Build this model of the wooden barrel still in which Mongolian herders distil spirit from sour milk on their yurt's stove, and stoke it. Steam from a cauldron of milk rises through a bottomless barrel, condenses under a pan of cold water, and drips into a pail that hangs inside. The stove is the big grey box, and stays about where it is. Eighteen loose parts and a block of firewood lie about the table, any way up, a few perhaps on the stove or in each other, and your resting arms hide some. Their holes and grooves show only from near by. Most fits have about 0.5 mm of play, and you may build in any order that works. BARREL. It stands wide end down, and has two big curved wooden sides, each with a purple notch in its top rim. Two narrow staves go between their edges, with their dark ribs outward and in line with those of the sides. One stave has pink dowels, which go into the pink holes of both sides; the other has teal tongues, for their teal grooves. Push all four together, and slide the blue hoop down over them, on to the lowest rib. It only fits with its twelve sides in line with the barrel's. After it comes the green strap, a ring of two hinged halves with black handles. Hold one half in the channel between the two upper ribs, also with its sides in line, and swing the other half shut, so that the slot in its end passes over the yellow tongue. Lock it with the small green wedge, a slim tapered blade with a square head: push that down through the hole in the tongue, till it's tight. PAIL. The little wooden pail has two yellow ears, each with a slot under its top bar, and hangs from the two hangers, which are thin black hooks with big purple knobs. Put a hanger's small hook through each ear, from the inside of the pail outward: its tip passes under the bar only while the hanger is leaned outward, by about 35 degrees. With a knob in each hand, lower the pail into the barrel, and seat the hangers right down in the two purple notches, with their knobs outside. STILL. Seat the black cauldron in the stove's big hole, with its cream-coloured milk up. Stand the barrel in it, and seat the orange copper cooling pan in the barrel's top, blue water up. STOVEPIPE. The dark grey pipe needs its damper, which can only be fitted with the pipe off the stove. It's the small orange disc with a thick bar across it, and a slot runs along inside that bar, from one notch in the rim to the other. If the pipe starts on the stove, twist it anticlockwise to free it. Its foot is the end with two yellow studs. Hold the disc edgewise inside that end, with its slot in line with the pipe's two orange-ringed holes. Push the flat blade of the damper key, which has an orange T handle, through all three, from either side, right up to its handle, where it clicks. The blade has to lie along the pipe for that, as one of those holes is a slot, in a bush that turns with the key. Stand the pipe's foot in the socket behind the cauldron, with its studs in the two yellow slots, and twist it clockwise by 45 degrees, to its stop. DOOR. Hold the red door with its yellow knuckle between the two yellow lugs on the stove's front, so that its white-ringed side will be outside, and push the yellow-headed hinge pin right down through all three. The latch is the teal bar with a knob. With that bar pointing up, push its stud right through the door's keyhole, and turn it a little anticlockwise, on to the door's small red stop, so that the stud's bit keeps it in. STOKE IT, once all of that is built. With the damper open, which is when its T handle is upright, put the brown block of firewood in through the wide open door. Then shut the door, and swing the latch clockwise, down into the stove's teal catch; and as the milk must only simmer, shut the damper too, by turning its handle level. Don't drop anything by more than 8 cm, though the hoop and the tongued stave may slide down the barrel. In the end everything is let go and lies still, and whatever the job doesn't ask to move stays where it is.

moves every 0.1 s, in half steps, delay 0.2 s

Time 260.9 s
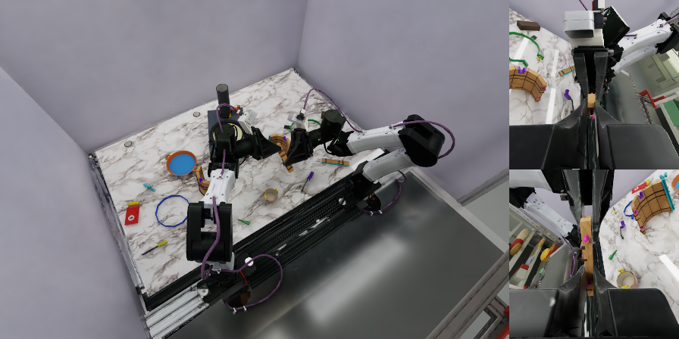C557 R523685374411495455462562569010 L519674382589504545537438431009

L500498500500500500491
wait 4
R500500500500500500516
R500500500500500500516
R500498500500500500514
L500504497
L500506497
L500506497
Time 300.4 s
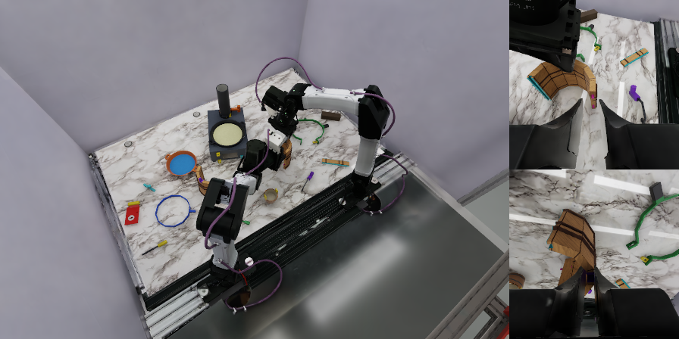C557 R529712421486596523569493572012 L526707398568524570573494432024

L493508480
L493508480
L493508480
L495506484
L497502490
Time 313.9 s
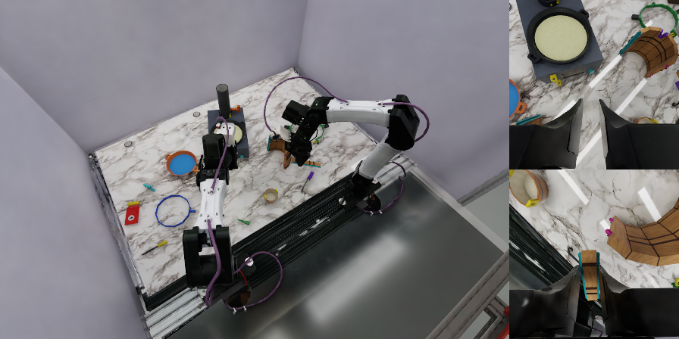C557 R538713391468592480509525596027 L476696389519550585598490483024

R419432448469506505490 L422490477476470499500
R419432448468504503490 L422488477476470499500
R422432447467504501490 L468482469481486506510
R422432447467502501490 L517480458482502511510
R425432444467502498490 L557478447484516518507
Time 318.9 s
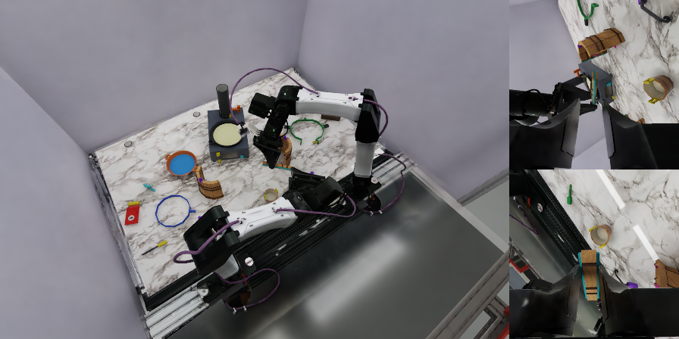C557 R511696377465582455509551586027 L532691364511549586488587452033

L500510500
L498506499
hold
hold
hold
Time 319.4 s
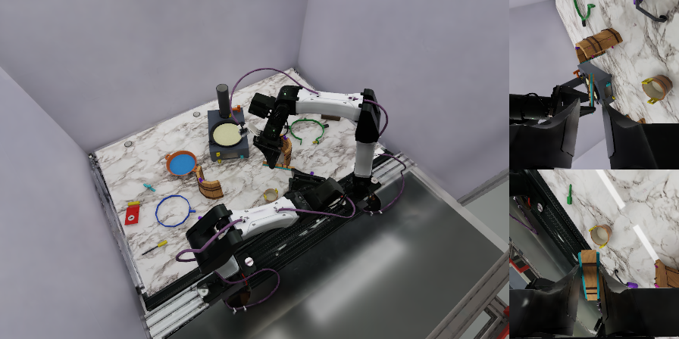C557 R511696377466582455509551586027 L532693365511551586484586451033

L495504504
L491504508500498503500
L492508514
L498510516
L502512517
L505510514
L506506509
L505502504
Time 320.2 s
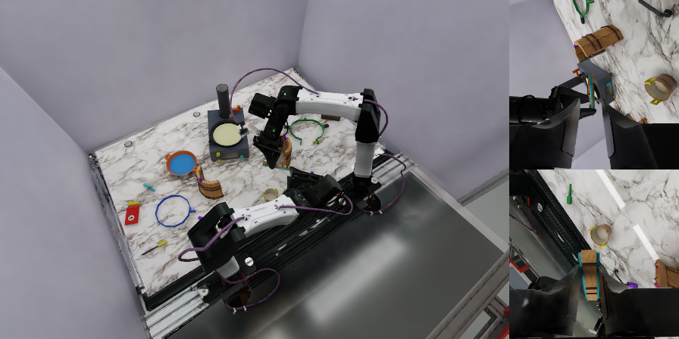C557 R511696377466582455509551586027 L531694367508551586483585451033

L504502501
hold
hold
hold
hold
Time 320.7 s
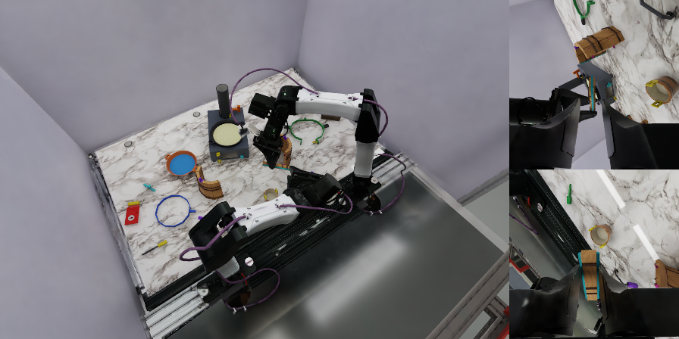C557 R511696377466582455509551586027 L532694368509551586484586451033

hold
L501504506
L502506511
L501510516
L500510517
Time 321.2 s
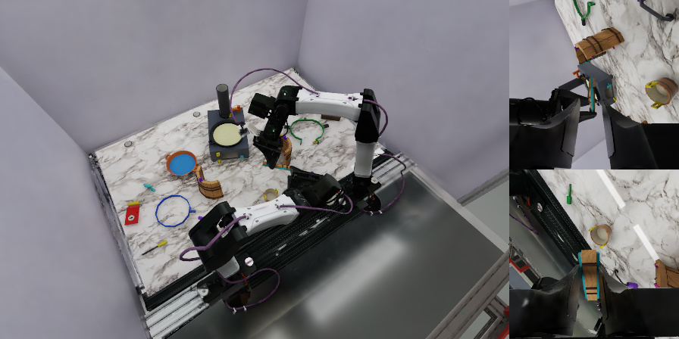C557 R511696377466582455509551586027 L532695368509550586484586451033

L502510517
L502508517
L504508518
L504508518
L504508518
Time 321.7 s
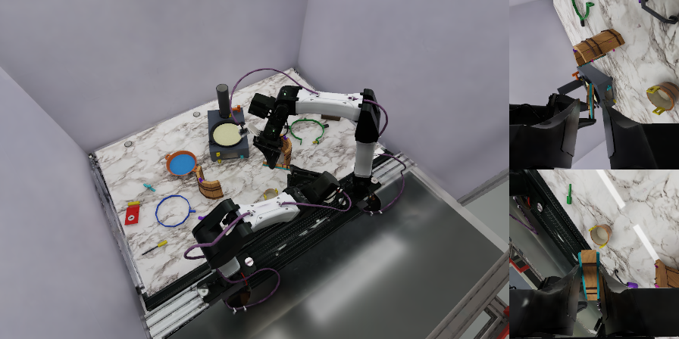C557 R511696377466582455509551586027 L532697371509551586484586451033

L504506518
L503502512
L501498508
L502496504
L502496504
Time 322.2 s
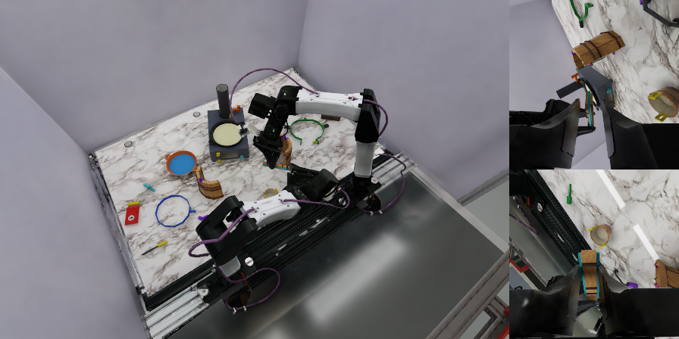C557 R511696377466582455509551586027 L532699374509551586483585451033

L500496503
hold
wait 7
L502496501501502498467
L502498501501502498467
L502498501501500498479
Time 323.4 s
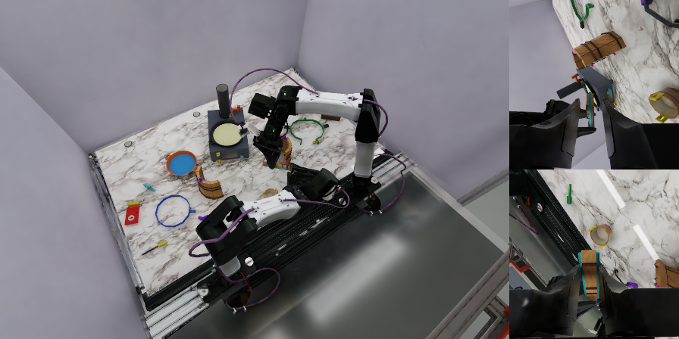C557 R511696377466582455509551586027 L532699374509551586484586451027

L500498500501500498491
L500498500501500498491
L500498500501500498491
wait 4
R500498500500500500515
R500500500498500499515
R500498500498500499513
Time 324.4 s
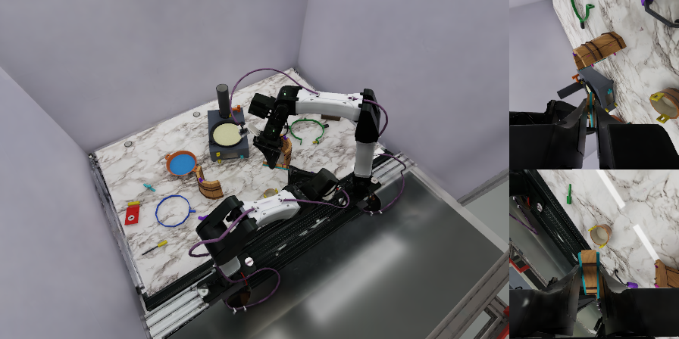C557 R511696377466582455509551586027 L532699375509551586483586451010

L497502498
L495504496
R500496500 L495504496
R500494500 L495504496
R502490501 L495502496
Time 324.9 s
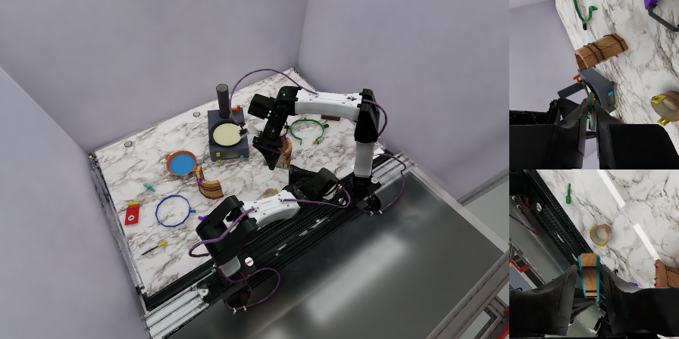C557 R511697377466583455510551586041 L533698375511549586485587452010

R504486505 L495502496
R502482507 L495502496
R501478508 L497502498
R503474510
R505474514
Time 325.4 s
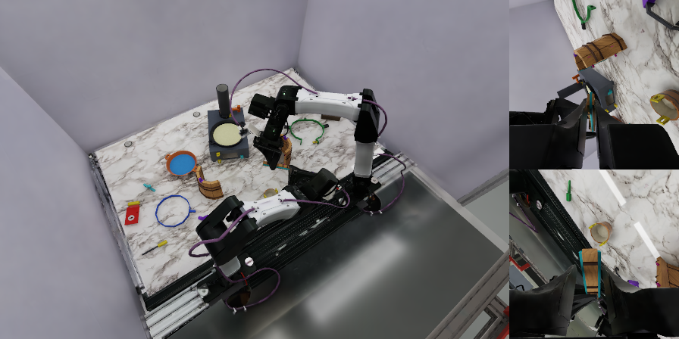C557 R512696377468583454510551585041 L533699375510550586484586452010

R513458522
R522444531
R519452524
R516468512
R512490497
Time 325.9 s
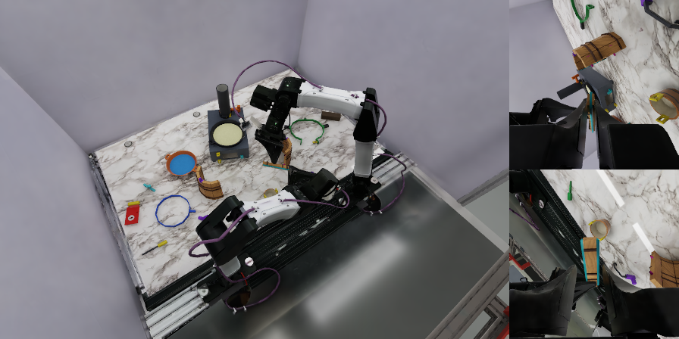C557 R513689381466583456510550586041 L532699375510551586483586451010

R506494495
R501494496
R500492497
R497494498
R496494499
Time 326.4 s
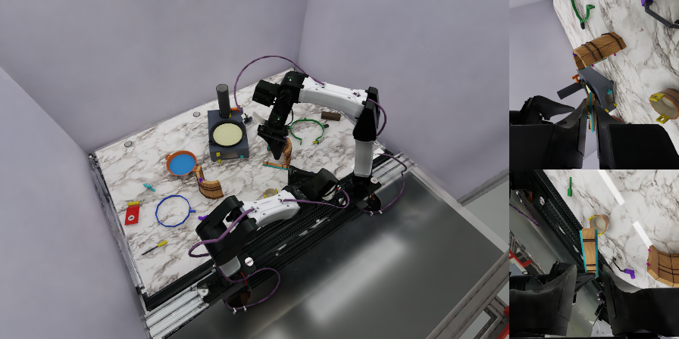C557 R515688382467583455510551586041 L532699375510551586483586451010

R497496500
hold
hold
hold
R518498523509510502500 L492502514496500485491
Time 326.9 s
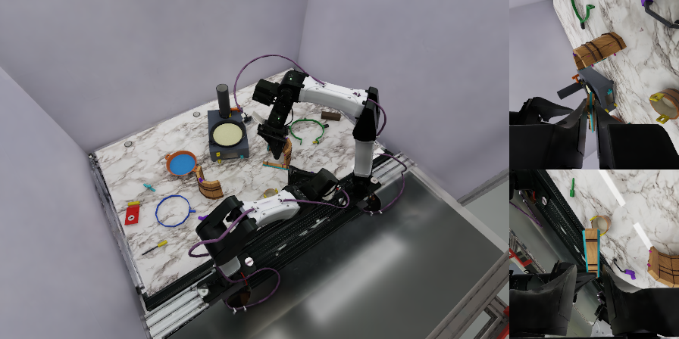C557 R515687382466582454509551585041 L532699375510551586484586451010

R535494546516520505500 L484504528495502469491
R553490567524530505500 L480508540493504455491
R562482581530536507500 L484510545492506447491
R560478584534538508500 L498508546492510440491
R555484583535538506500 L508508546492512437491
R555494583534540501500 L509506544492514434491
R554496585533540499500 L511504546492514434491
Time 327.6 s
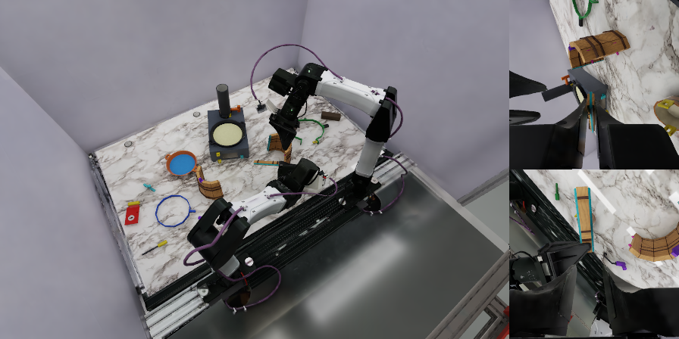C557 R524684392458585468520543588041 L524701382518552584502585447010

R531520585538526493493 L513500542493514435491
R508542583541512485493 L515496541494514438491
R492552568538502483495 L522496531497514448491
R484568572537494477500 L520500530495514449491
R477576575539488474500 L519506532495514449491
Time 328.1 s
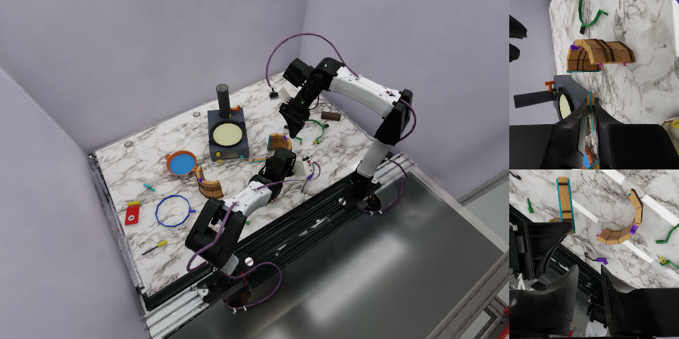C557 R531684405456589489535528590035 L519703390534547581528577443010

R480566567537488477500 L516512529493514455491
R479562572539486477500 L512514531492514454491
R478558576544484478500 L513514532493514452491
R479546569539486481500 L514510528495514456491
R482530554531490488500 L512512531493514452491
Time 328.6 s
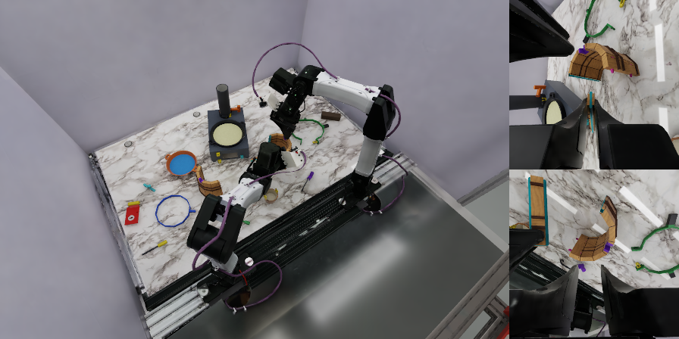C557 R528697414470595499530510595035 L517703396545540580545567441010

R489508539525496496500 L509510534494516448491
R491490528522498501500 L505508541493516442491
R492488524519500502500 L501508543492516440491
R493488520516500502500 L505500544494516438491
R492488517515500504500 L508490543496518438491
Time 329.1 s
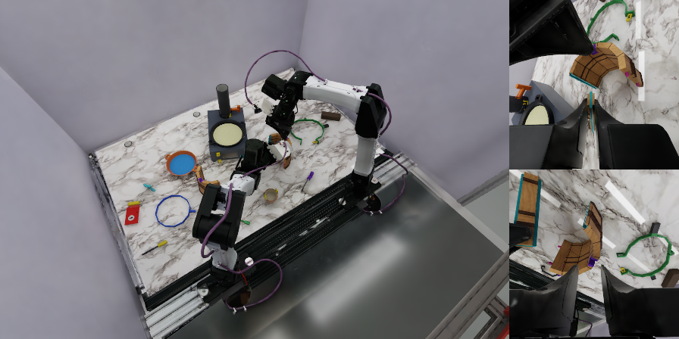C557 R526703420477597506525500597035 L513707403555531578559551438010

R492488514512500504500 L509482544498518439491
R494490511510502503500 L509472544502516444491
R498490506506502502500 L510468540504516451491
R500492503 L514472525503514465491
R501492498 L513476520504514471491
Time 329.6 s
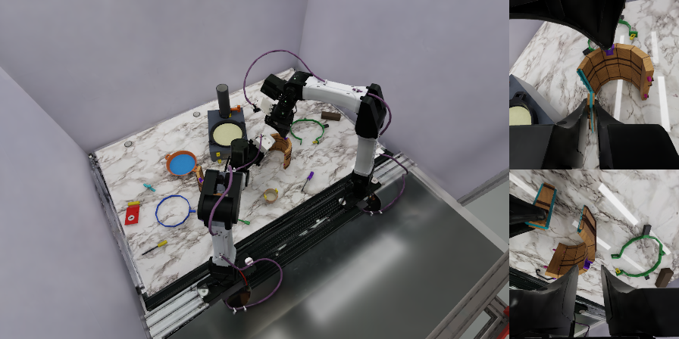C557 R525703422477597511524494597035 L510711410563517576571526435010

R501492498 L511480518503512475491
R501494498 L507484525503512475491
R501496498 L501488526503510475491
L500486527503510475491
L502486521503510480491
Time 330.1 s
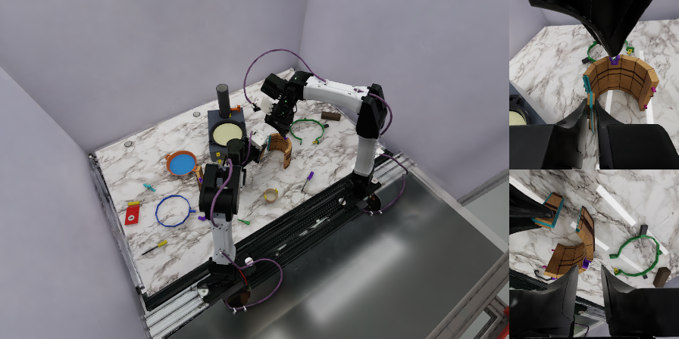C557 R525702422477596513524493597035 L510710413567508574573514433010

L506486515504510485491
L508486509503510490491
L508488509505510494491
L508492509505508494491
L506492509505508496491
